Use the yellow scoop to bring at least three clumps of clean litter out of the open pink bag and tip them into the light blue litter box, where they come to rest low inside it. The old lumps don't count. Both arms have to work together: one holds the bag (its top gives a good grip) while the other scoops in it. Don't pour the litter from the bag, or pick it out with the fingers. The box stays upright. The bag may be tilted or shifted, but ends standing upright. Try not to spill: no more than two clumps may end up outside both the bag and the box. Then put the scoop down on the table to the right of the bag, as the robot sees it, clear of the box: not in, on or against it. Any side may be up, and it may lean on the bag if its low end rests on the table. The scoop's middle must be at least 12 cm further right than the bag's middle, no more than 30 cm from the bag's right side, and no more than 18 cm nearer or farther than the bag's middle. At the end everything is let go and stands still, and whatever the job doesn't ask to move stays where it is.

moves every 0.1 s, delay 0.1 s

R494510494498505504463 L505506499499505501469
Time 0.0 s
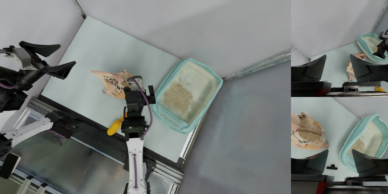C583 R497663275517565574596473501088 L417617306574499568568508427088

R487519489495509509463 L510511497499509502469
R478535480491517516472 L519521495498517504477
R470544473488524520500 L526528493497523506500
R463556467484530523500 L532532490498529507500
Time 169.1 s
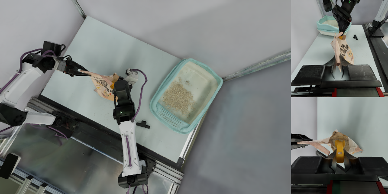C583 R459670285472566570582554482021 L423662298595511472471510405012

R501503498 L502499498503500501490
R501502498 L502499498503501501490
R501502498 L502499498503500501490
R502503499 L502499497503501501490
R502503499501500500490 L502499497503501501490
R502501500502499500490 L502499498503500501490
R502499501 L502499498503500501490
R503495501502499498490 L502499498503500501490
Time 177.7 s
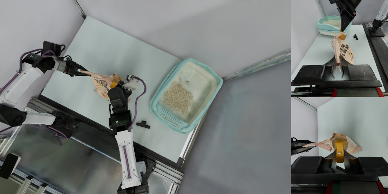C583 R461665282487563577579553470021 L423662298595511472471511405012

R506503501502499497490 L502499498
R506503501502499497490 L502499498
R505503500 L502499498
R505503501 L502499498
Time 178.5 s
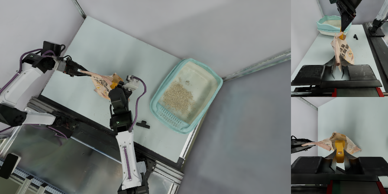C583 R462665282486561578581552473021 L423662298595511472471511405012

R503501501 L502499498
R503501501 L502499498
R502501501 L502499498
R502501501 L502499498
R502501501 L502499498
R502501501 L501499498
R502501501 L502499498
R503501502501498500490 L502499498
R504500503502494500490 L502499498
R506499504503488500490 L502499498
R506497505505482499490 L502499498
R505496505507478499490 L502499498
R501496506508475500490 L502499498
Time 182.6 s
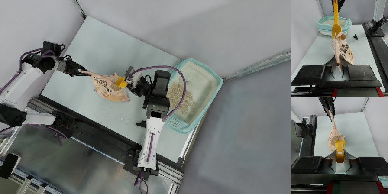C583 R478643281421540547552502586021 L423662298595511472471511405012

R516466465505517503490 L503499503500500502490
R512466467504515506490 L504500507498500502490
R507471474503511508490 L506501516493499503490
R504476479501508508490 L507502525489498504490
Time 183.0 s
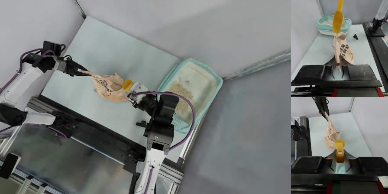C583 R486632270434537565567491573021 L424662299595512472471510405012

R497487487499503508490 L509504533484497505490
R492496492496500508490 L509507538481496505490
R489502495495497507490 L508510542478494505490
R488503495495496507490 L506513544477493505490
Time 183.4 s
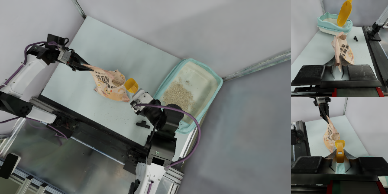C583 R489627267439533572573489567021 L426663307595512472473495404012

R488502495495496506490 L504518546475492505490
R488502495495496506490 L502521548474491506490
R488502495496496506490 L499526547473491505490
R489502495496496505490 L497529546473491505490
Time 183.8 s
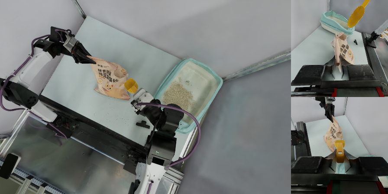C583 R489627267439533572574491567021 L428667320597510476479474406011

R492502496497496504490 L494533543472491505490
R494503497498497503490 L493537541472491505490
R495503498498498502490 L492540538472491504490
R497503500 L492542535472492503490
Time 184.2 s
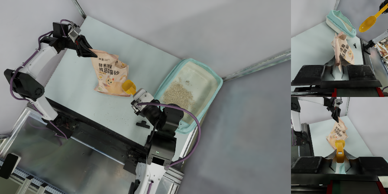C583 R487627266436532570572495569021 L426674333598509483489452413012

R499503500 L493542529473493501490
R499503501 L495540524475495500490
R499502501 L498531518482497499490
L501522513488499498490
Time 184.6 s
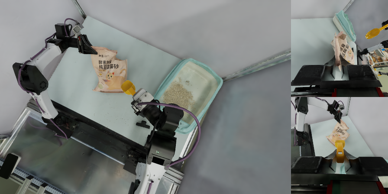C583 R487627266435532569572496569021 L421688343599509491501428431012

L505509506496502497490
L508500502502503497490
L509493499506504496490
L510490498507505496490
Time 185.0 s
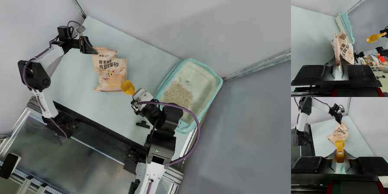C583 R487627266435532569572497569021 L419694346599509494504419441011

L510490498508505496490
L510490498508505496490
L509490498508505496490
L509490498508505496490
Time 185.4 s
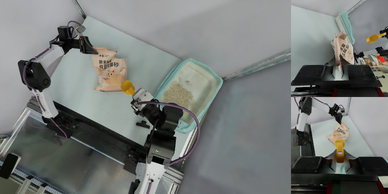C583 R487627266435532569572497569021 L419695346599509494504419442011

L508490498507504496490
L506492499506503497490
L502494500504502498490
L498497500
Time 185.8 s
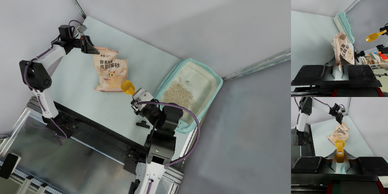C583 R487627266435532569572497569021 L422693345599507491500422438012

L497498501
L497499501
L497499501
L497499501
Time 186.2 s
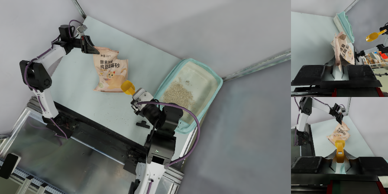C583 R487627266435532569572497569021 L422693345599507490499422437012

L497499501
L497499501
L497500501
L497500501
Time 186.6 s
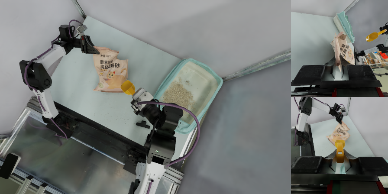C583 R487627266435533569572497569021 L422692345599507490499422437012

L497500501
L499495498503500500490
L501490494506501500490
L504481488511503500490
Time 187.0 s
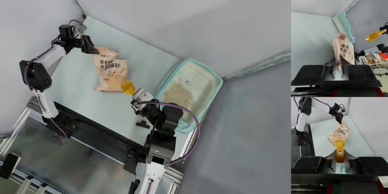C583 R487627266435533569572496569021 L422692345599507490499423437012

L505473483516504499490
L508466476521505499490
L510461471524506499490
L511461467525507499490
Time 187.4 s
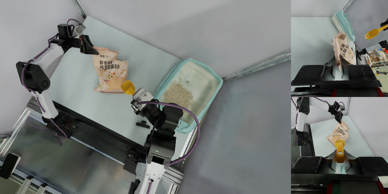C583 R487627266435533569572496569021 L423687342599508488497430429012

L510462464525508498490
L508466462524508498490
L507468461523508498490
L504472460523507498490
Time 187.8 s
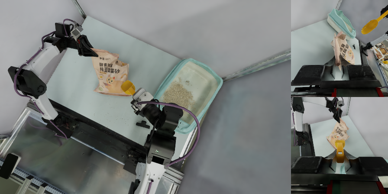C583 R487627266435533569572496569021 L426676333598509482489449415012

L502475458522507498490
L499478457522507497490
L498481456522506497490
L495484455521506497490
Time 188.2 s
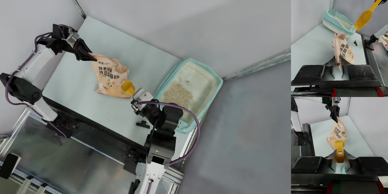C583 R487627266435533569572496569021 L428668322597511477481470406012

L493487454521505496490
L491490456520504496490
L489493456518503496490
L490496462515502497490
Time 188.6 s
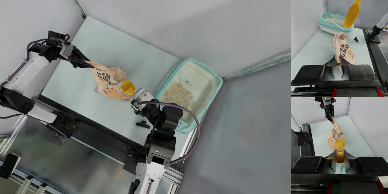C583 R487627266435533569572496569021 L426663309596512473474495404012

L491499467512501498490
L493501476508500499490
L494501481505499500490
L496502489
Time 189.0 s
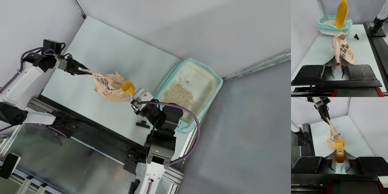C583 R487627266435533569572497569021 L424662300596512473472512405012

L497502494
L498503496498499502490
L498503497497499502490
L499503497497499502490
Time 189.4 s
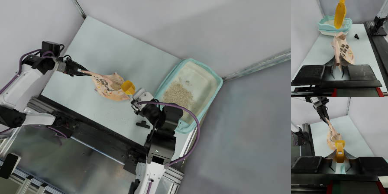C583 R487627266435533569572497569021 L424661298596512473472514405012

L499503497497499502490
L499503497497499502490
L499503497497499502490
L499502497497499502490
L499503497497499502490
L499503498497499502490
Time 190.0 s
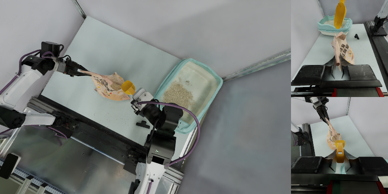C583 R487627266435533569572497569021 L424661298596512474472514405012

L499503498497499502490
L499503498497499501490
L499503498497500501490
L499502498
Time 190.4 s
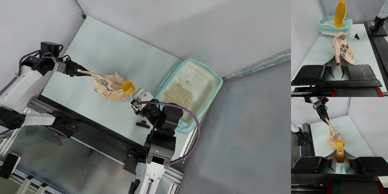C583 R487627266435533569572497569021 L424661298596512474473514405012

L499503499
L500503499
L500502499
L500502499
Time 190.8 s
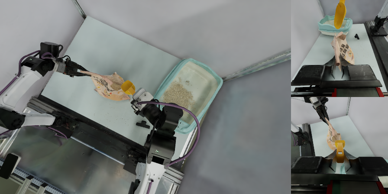C583 R487627266435533569572497569021 L423661298596512474473514405012

L500502499
L500502499
L500502500
hold
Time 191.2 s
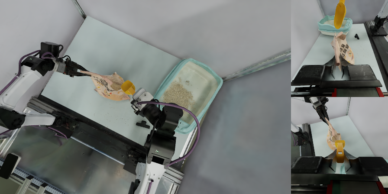C583 R487627266435533569572497569021 L424661298596512474472514405012

hold
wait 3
R498505504500498500490
R495511508500497501490
R491519517499492500490
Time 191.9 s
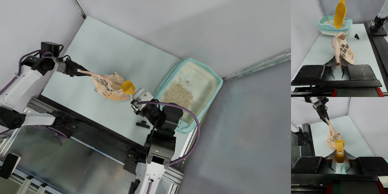C583 R487628266435533569572497569021 L424661298596512474472514405012

R487527525498488499490
R485532530498483499490
R484529528498480499490
R483522521499480500490
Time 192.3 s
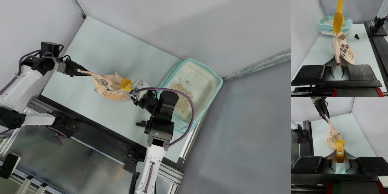C583 R484637275430536561565499576021 L424661298596512474472514405012

R482515515500481501490
R482515509498483503490
R484517508496486504490
R486520508494488507490
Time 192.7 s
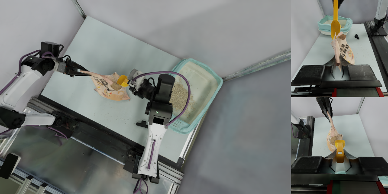C583 R479641282421536549552499585021 L424661298596512474472514405012

R487524508492490508490
R489526507492493509490
R489524505493496511490
R491521503492501511490
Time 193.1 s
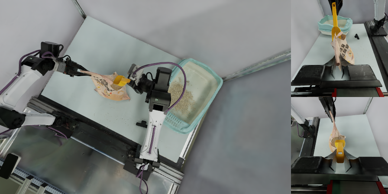C583 R476648286414533540544507589021 L424661298596512474472514405012

R493522504490505511490
R494519505487510508490
R494510506488513505490
R492500506487515503490
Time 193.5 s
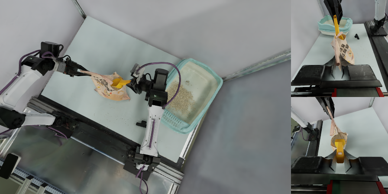C583 R473662287413531539547527584021 L424661298596512474472514405012

R491496506486516501490
R492497506482518500490
R493502505479519500490
R494504504477521500490
